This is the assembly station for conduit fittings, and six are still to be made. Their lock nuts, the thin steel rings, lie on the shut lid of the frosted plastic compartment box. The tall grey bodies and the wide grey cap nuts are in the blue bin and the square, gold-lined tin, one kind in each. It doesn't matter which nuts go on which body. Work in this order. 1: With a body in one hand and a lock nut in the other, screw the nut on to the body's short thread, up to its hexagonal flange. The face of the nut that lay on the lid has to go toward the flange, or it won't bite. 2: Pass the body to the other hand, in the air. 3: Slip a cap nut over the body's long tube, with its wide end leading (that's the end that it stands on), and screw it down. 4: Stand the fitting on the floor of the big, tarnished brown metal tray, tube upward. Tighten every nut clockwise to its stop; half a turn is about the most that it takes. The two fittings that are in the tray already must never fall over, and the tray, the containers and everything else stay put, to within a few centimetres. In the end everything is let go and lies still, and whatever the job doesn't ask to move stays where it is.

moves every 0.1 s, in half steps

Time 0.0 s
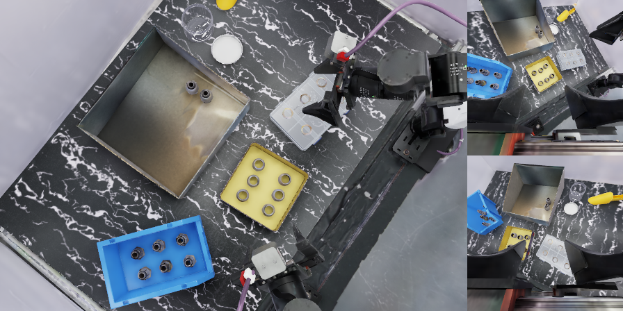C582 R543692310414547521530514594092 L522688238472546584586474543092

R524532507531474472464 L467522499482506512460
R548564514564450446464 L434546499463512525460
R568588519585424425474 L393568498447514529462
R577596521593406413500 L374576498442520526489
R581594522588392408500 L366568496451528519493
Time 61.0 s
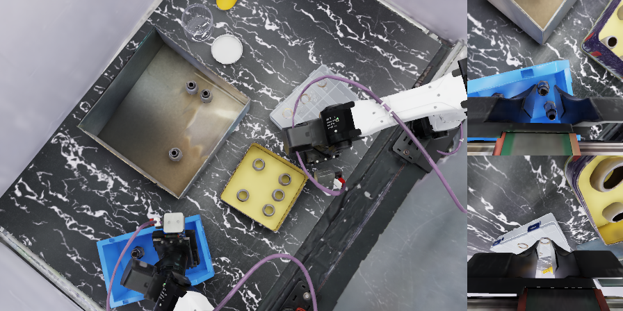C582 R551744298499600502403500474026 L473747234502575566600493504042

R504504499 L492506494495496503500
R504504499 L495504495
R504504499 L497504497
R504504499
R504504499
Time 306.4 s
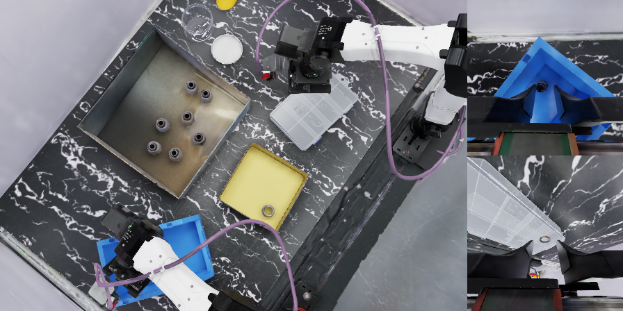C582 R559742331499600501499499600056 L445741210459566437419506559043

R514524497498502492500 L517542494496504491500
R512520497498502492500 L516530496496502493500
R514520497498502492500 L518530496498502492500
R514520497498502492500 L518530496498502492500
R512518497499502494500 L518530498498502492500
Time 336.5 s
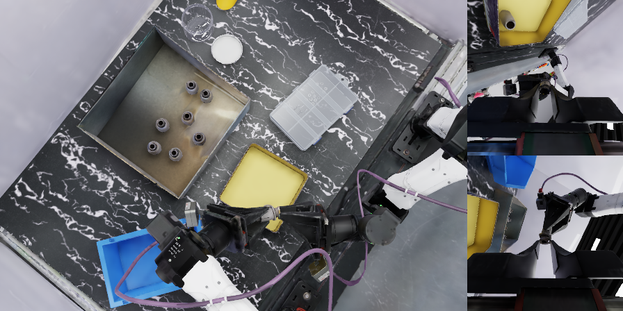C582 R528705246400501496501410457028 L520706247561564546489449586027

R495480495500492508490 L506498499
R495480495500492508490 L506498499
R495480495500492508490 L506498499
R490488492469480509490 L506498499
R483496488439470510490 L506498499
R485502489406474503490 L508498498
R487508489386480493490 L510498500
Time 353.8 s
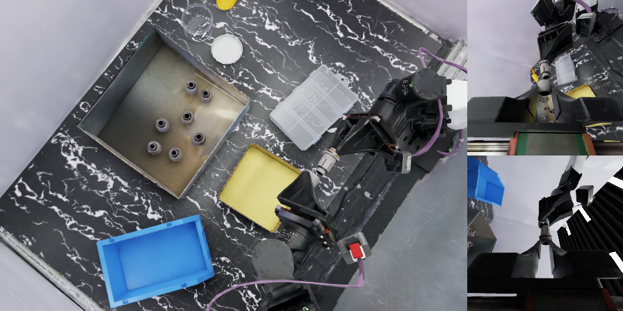C582 R552678274439489421543412479021 L541675263557522579542574448032

R495496507 L506488499
R497496505 L506492499
R497496505 L503494497
R498496502 L502496498
hold
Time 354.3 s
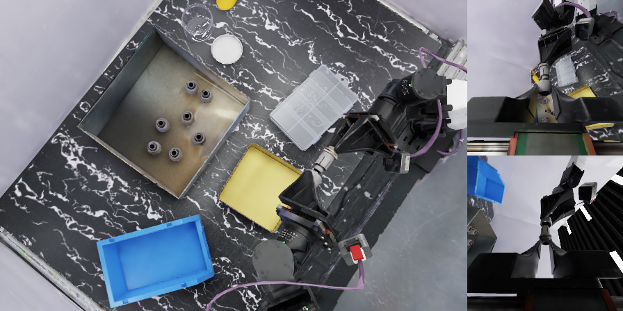C582 R551678275438489423543412478021 L541674263559521578542575449032

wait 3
L500500490498502500490
L501504479498506500490
L486508466491502496490
L473512455486496493490
L447552467451472474490
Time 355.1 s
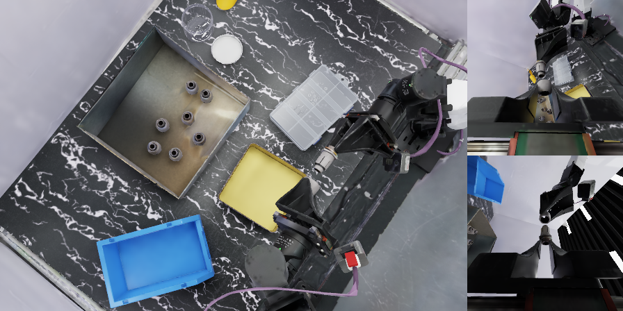C582 R551678275438489423543413478021 L539676259559522578545570445032

L438586479418452457490
L434622490389436445490
L421650496368422444490
L416670493361416456490
L422672483360418472490
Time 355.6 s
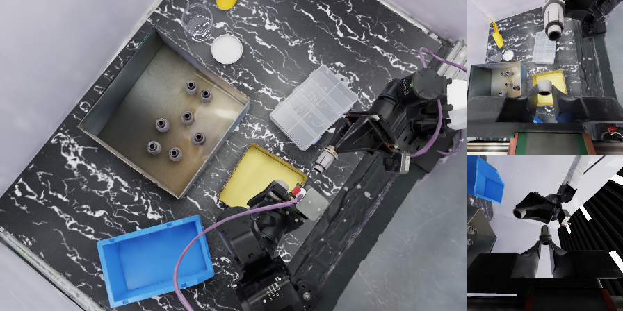C582 R551678275438489423543413478021 L529693261546551573576521438032

L434662472369430501490
L446650469376448524490
L456644469386468547490
L460640470391486560490
L473636480408502564490
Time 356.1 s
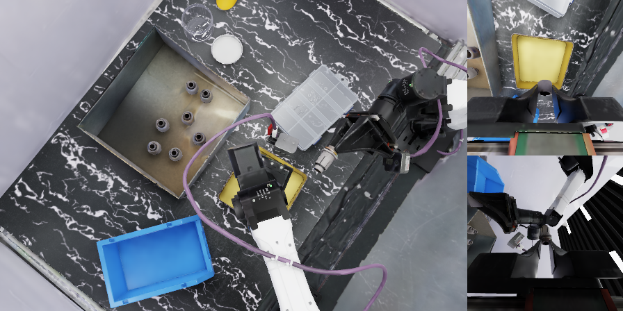C582 R551678275438489423543413478021 L523726261521595522590489458032

L480628492424512563490
L485614497454510541490
L487600505481506523490
L484578500494502512490
L483572489495500507490
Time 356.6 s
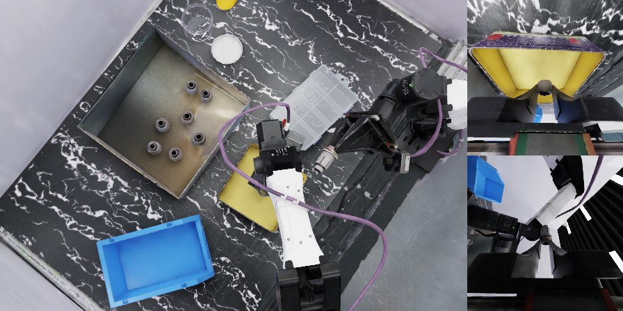C582 R551678275438489423543413478021 L525746263506600499588494454032

L484562483491500506490
L485552479489500507490
L486538476487500507490
L486526474487500507490
L486520476489500507490
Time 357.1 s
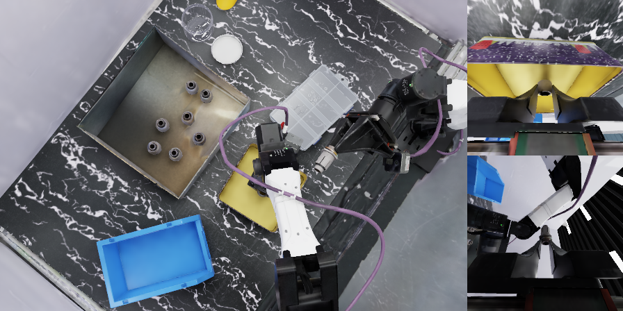C582 R551678275438489423543413478021 L525752262506600498589494454032

L486518474487500505490
L486516474487500505490
L486514476489500505490
L486514476489500505490
L486512476489500505490
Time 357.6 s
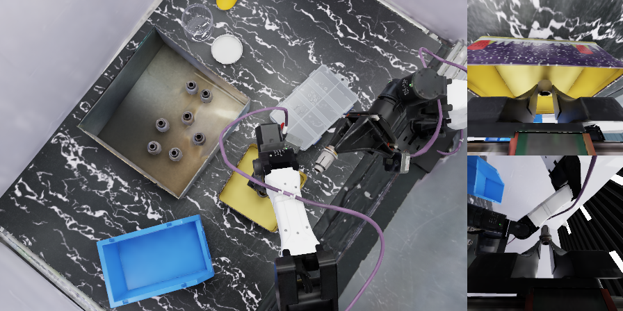C582 R551678275438489423543413478021 L524753262505600497589494454032

L487512478489500505490
L490510482491500504490
L493504487495500503490
R502500500500500500483 L495504487
R502500500500500500483 L495504489
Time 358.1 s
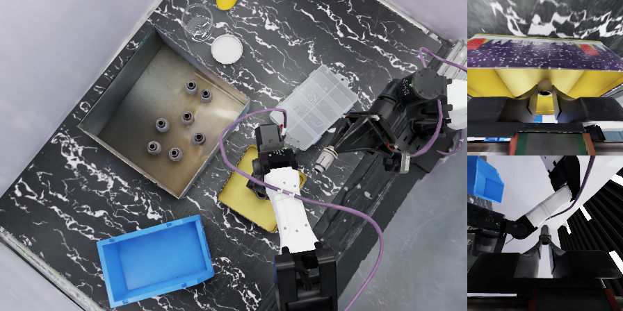C582 R551678275438488423544413478018 L523754261503600495589495454032

R500500500500500500483 L498504490
L500502492
R498504500 L501502494
R498504500 L503502495
R498504500 L503502495
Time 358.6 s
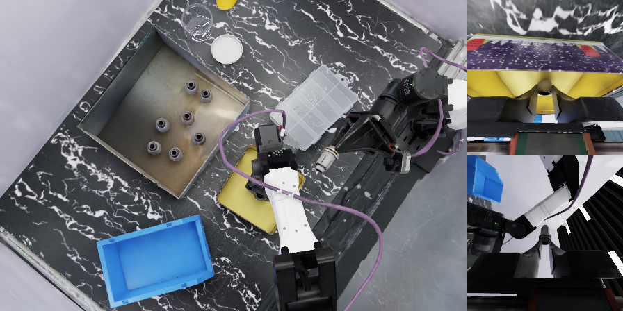C582 R551677275438488423544413478018 L523754260502600494589495454032

R498504500 L503502495
R498504500 L502502498
L502502498
L503502497
L503502497
L503502497
L502502498
L503500495498500498517
L503500495498500498517
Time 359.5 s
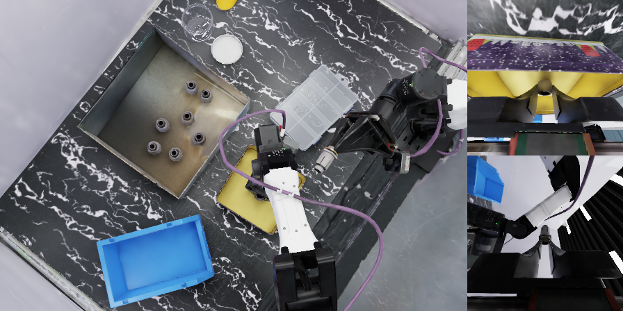C582 R551678275438489423543413478018 L523754260502600494589495454038

L504496491495500497516
L503488493
L505462493495500497500
L506440488495502497500
L512410509505498495500
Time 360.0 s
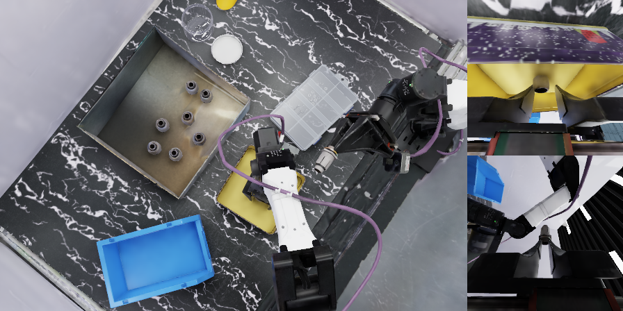C582 R551678275438489423543413478018 L523753254504599485589490456047

L515384540517494494500
L515366585559470478500
L516354615594446464500
L510344615619432448500
L504338618632428441500
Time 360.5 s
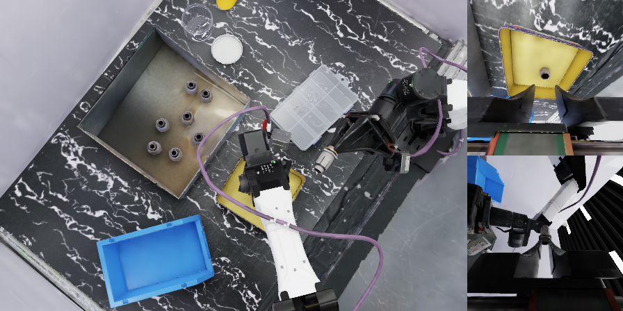C582 R551678275438489423543413478018 L522736263516597519596489476047

L507338609633444435500
L508332605633458435500
L506322591630478441500
L507310574630492450500
R479524499499502467490 L510300553629508464500
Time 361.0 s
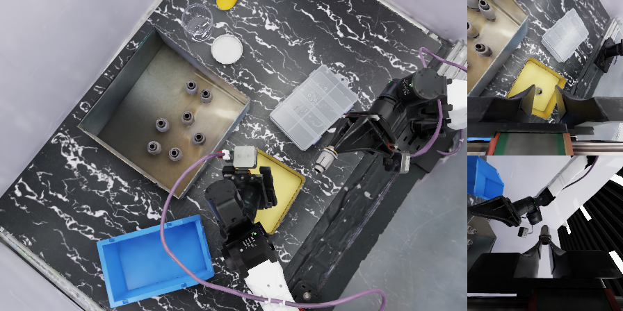C582 R551678275437489423543412478018 L520720270527558577593464494047

R456548498497502435490 L513296530626520477500
R446540498497506415490 L516298507620534495500
R444526498499508408490 L519300485613540511500
R455522502503512405490 L525310466606544531500
R466522504505514405490 L533322447599546545500
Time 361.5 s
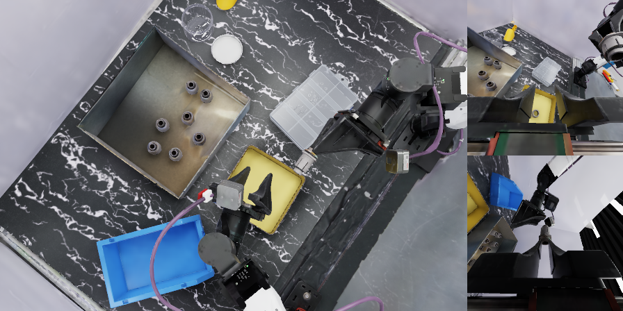C582 R541675274437512424507403478018 L518699270536507593588465468047

R475522506510516408490 L535336439588542562500
R485518507512516411490 L536350432580536572500
R485506506512514427490 L528374442566526571500
R484492504511512442490 L520396454554516566500
R484496493507508466490 L524424486533508546500
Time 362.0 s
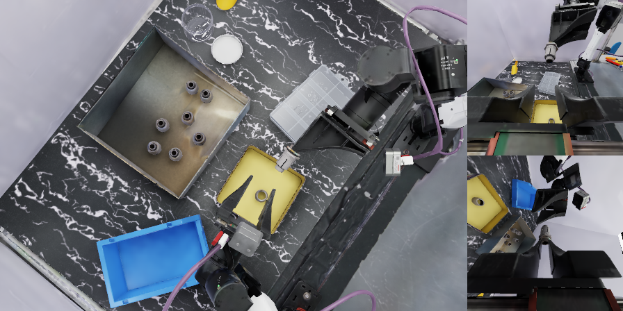C582 R532668274440539430471408474018 L519682262550487585586505450047

R484500483503504485490 L526440517518502527500
R496514482502502491490 L538434524517504519500
R501512487500500492490 L547422524519506518500
R501510494499500494490 L532430515520502516500
R502508498499502494490 L518438508518498514500
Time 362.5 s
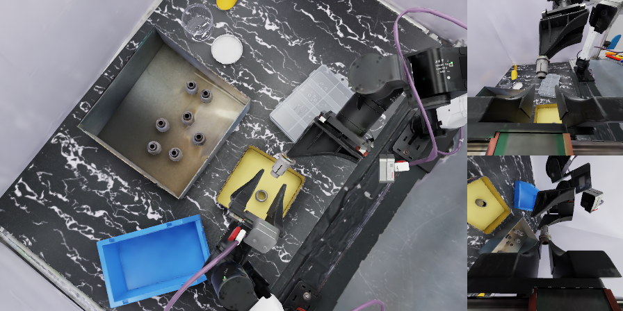C582 R531669271442543430467410472018 L524679264554488583584511447047

R504504499 L509444504517498512500
R504502499 L509446502517498512500
R506502499 L511444502517498512500
R506502499 L511444502517500512500
R505502497 L510450500517500512500
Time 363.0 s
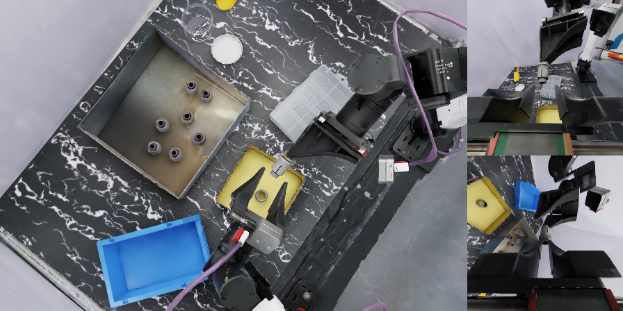C582 R531669271442543431466410473018 L524675265554487583584515448047

R504500499 L508466498512500508500
L504486499507500505500
L502494500
hold
R500496500
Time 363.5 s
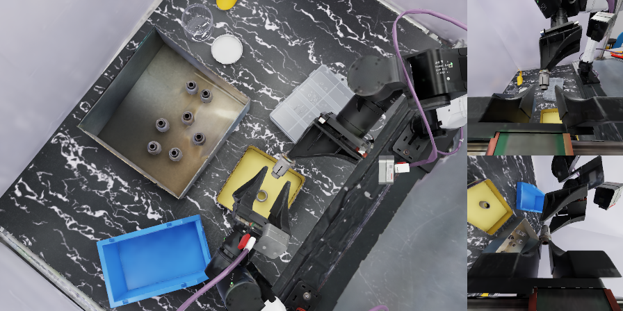C582 R531670271443544431464411473018 L525672265554485583583520449047

R500496500
R500496500
R500496500
R500496500
R500496500
R500496500
R500496500
R500496500
R500496500
R500496500
R500496500
R500496500
R500496500
L500504508498498498500
L500504516498496498500
L505502523
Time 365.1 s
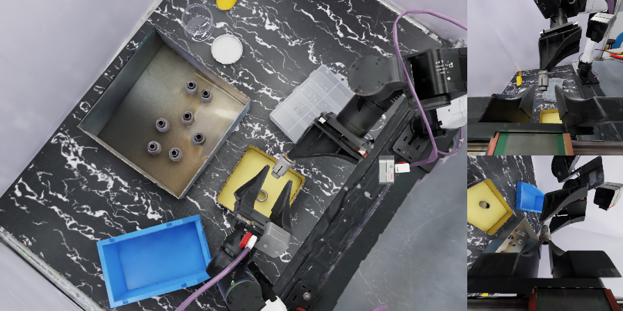C582 R531670271443544431465410473018 L526672265555485582583519448047

L506498527
L505496523
L503496520
L499498515500496502500
L500498510
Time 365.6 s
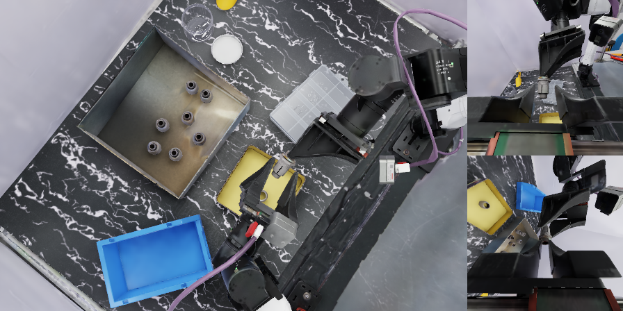C582 R531669271443544431465410473018 L528670269554485583584519448047

L497500507
L497502505
L497502503
L497500503
L497500503
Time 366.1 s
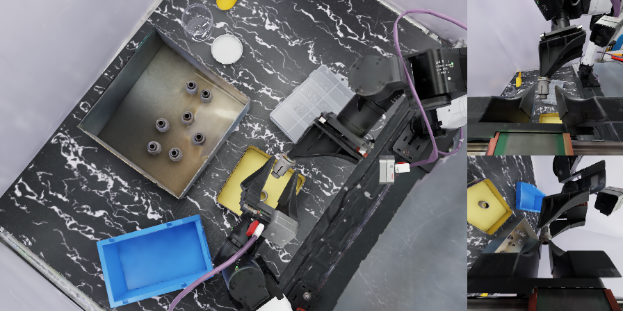C582 R531669271443543431465410473018 L528671269554485583584519449047

hold
hold
hold
hold
hold
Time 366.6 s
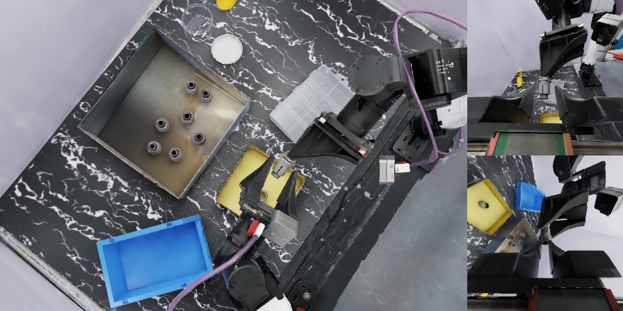C582 R531669271443543431465410473018 L528671269553485583584520450047

L498496500
L498494498
L498496498
L498500498
hold
hold
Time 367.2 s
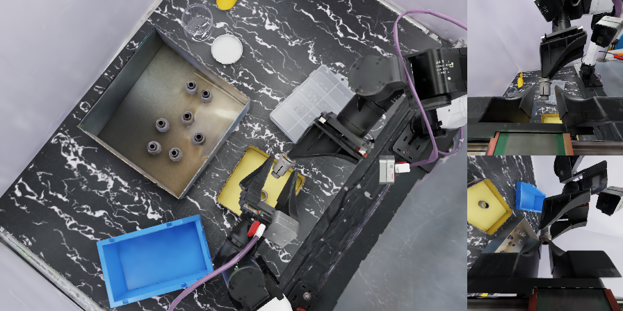C582 R531669271443543431465410473018 L528670270553485583584521450047

L498502498498502498460
L498502498498502498460
L500502500498502498464
L502502500498502500475
L502502500498502500475
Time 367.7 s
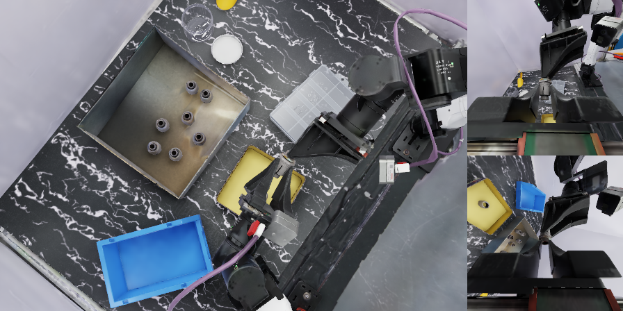C582 R531669271442543431465410473018 L528670270554485583584521450025

L502502500498502500475
hold
hold
hold
hold
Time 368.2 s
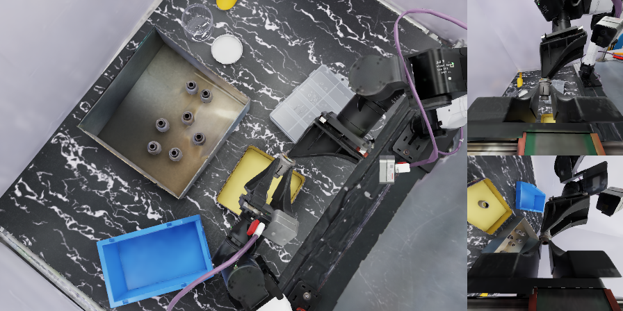C582 R531669271442543431465410473018 L528670270554485583584520449025

R500500500500498500525
R500500500500498500525
R500500500500500500523
hold
L498496500
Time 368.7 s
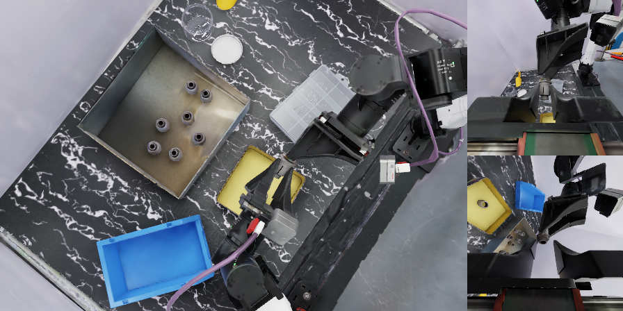C582 R531669271442543431466410473042 L528670269555486582583519448025

L498496500
L498496500
R498504498 L498496500
R495506497500500498500
R491506498 L498496500
R489508496499500496500
R489508496
R489508498
R493508497
R493508497
R495506497
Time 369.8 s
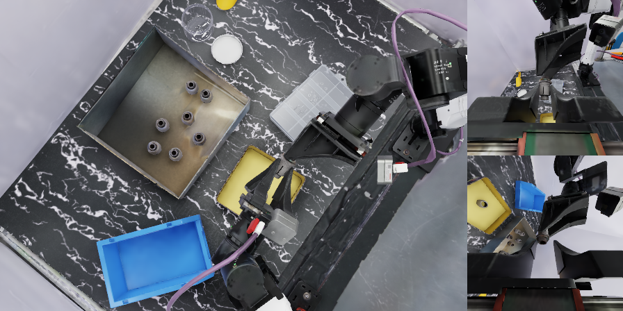C582 R530669271442544431465410473042 L528670269555486582583519448025

R498506498
hold
hold
hold
R503502497
R505504495500498498500
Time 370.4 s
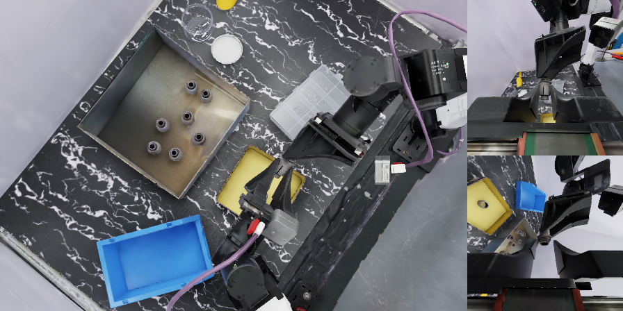C582 R530670271443544431464411473042 L528670270555486583583520448025

R505502495
R503502497
R504504499
R504504499
R504504499
R504502499
R504502499
R504504499
R504504499
R502502500
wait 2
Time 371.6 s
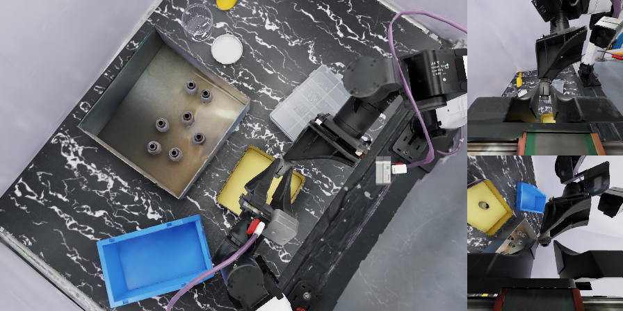C582 R530670271444544430464411473042 L528670270555486583583520448025

hold
hold
hold
R500500500500500502493
R500500500500500502493
R500500500500500502494
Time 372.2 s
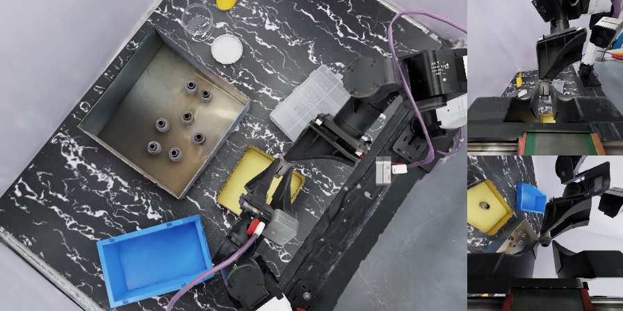C582 R530670270444544430464411473036 L528670270555486583583520448025

hold
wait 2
R500500500500500502493
R500500500500500502493
R500500500500500502494
hold
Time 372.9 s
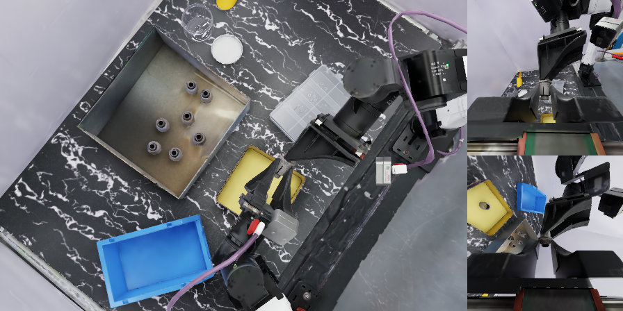C582 R530670270444544430464411473028 L528670270555486583583520448025

hold
hold
R500498500500500500493
R500500500500500500493
R500500500500500500494
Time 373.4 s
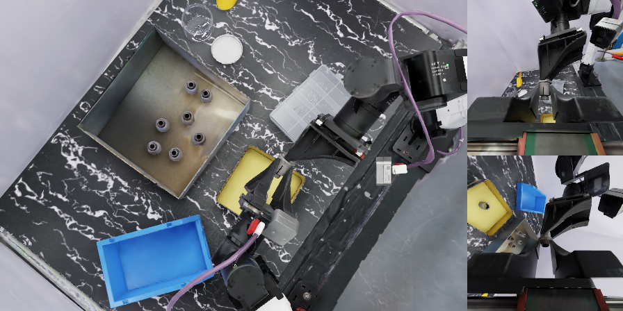C582 R530670270444544430464411473026 L528670270555486583583520448025

R500500500500500500495
R500500502500500500495
R500500500500500500475
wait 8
R497502497498500498490
R492504494496500499490
R495508495484508483490
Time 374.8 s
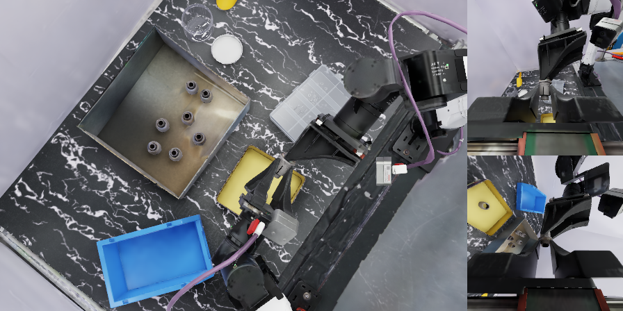C582 R530670270443544430464411473026 L528670270554486583583520448025

R499512494474518465490
R499512494459528446490
R501510494449536430490
R498506492443540421490
R498506492442542417490
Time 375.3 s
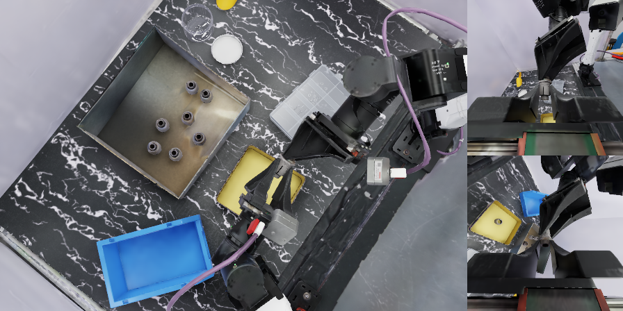C582 R530670270443543430440420501026 L528670270555486583583520448025

R498504492440542417490
R498504492440542419490
R498504492440540419490
R496502493440540419490
R496502493439540420490
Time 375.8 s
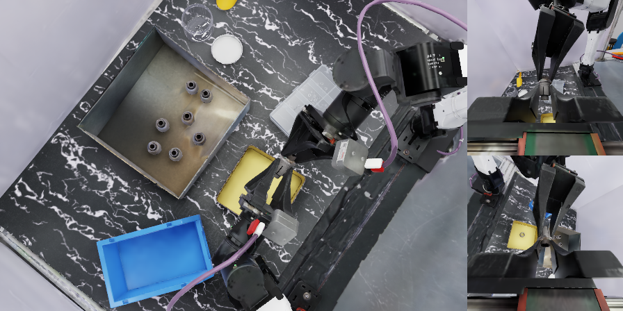C582 R529669270443544430419456539026 L528670270555486583583520448025

R496500493437540420490
R494500493437540420490
R492498494437540420490
R500500500500500500490
R500500500500500500490
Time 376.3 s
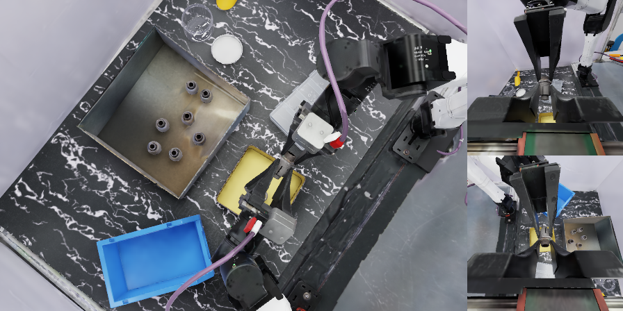C582 R528669271444544430419491559026 L528670269554486583584517448025

R500500502506496509490 L498498500505500505490
hold
hold
R499502504
R499504504
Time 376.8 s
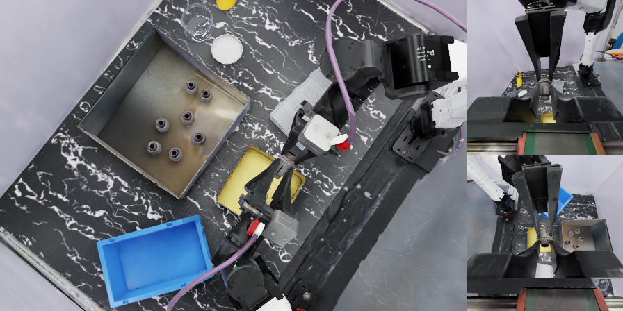C582 R529669271444543430419488557026 L528670269555486583583520448025

R499504504
R498504502
R498504502
R500504502
R500504502
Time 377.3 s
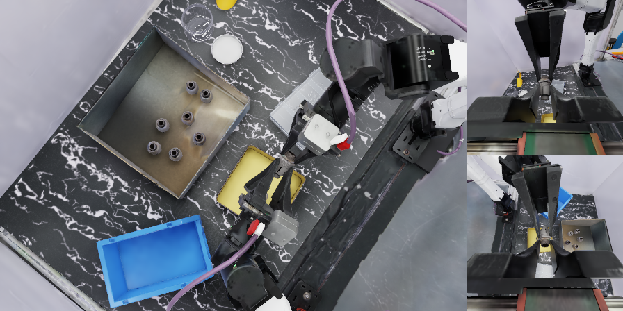C582 R528668271443543430419488558026 L528670270555486582583521448025

hold
R502504500487510478490
R503504497472520459490
R502504498464526449490
R500500500500500500490
R500500500500500500490 L496502501503498505490
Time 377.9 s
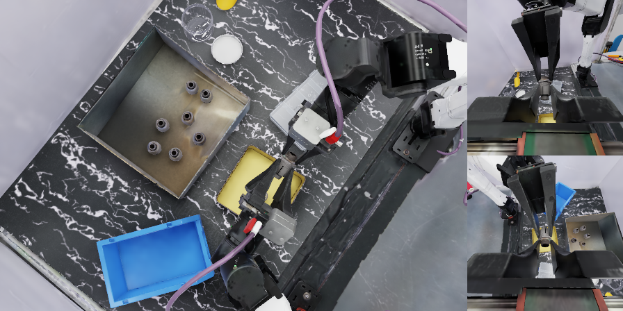C582 R529668271444544430421499562027 L528670269555485582583516447026

R500500500503498505490 L496502501503498505490
hold
hold
hold
R500500502500502498514
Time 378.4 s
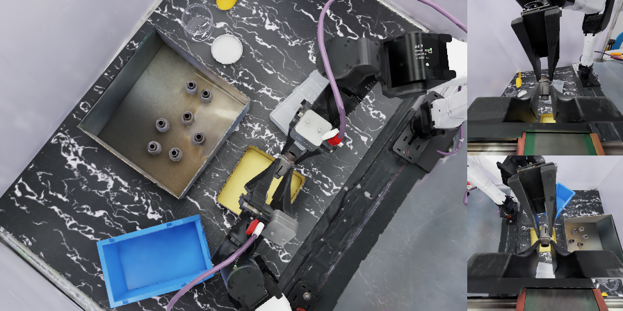C582 R528668271444544430421496561027 L528670269555485582583520448026

R500500500500502498513
R500500500500502498512
L500504500
L500506500495500495490
L500506500495500495490
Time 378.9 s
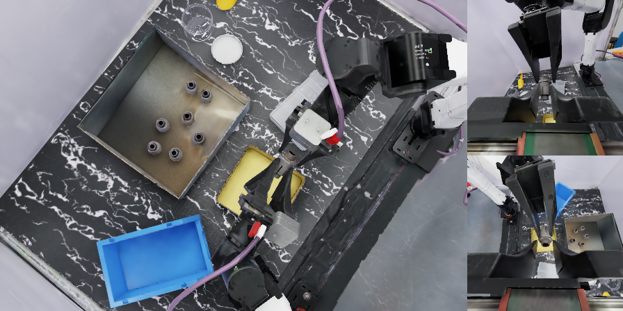C582 R529669271444545430421497561038 L528669269555485582583523449026

L502506500495500495490
R500500502 L502506500495500495490
R501500504 L502506500495500495490
hold
hold
hold
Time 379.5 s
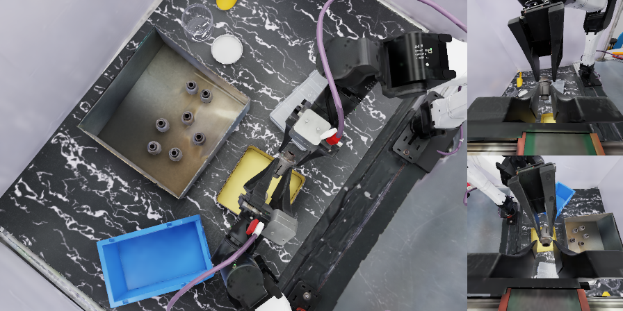C582 R528669271444545430421497562038 L527670270554486583583520449026

hold
L502496498
L502496498
hold
hold
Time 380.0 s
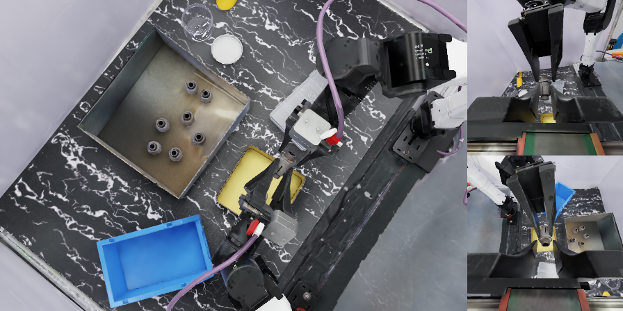C582 R529669271444545430421497562038 L528670269554486583583520449026

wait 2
R502498500500500502492
R502498500500500502492
R502496500498500502494
R500494500
R500494500
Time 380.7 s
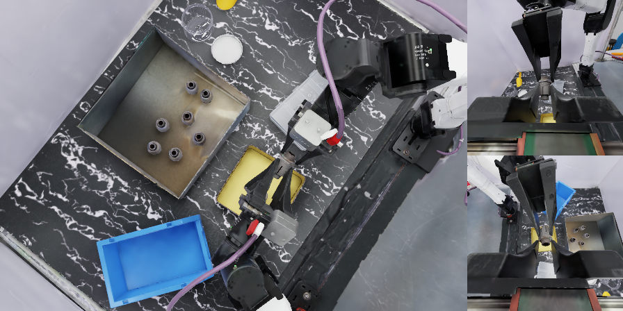C582 R529669271444545430421497561031 L528670269554486583583520449026

R500494500
R500494500498500502492
R500494500498500500492
R500496498500500500494
R500496498
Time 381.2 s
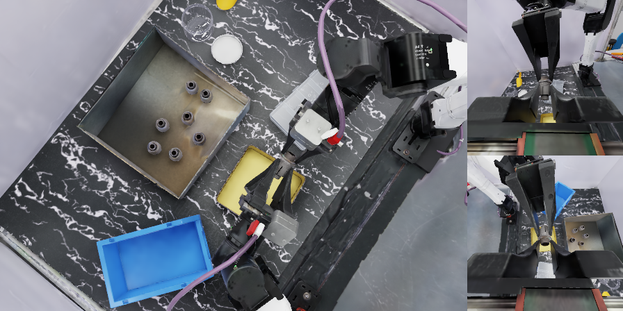C582 R529669271444545430421497562027 L528670269554486583583520448026

R500496498
R500496498
R500496498500500500474
R500496498
R500496500
R500496500
hold
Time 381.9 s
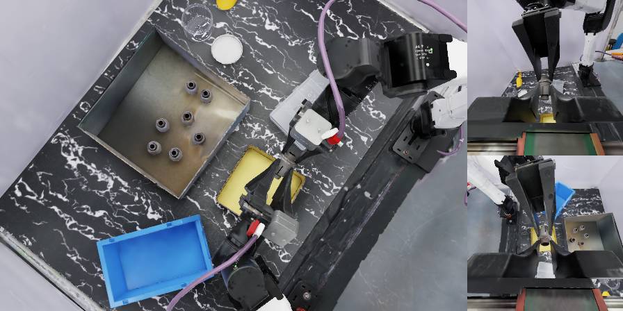C582 R529669271444545430421497562027 L528670269555486583583520448026

hold
hold
hold
hold
hold
L498502502
L498502502
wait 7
